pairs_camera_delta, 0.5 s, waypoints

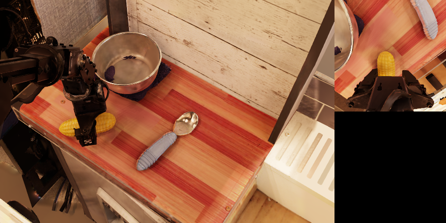R -127 22 662, 0 55 84, 21 82 -54, 47. Camera 595, 0 -54 -84

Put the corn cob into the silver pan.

position x=+0 y=+0 z=+0 grip=-47
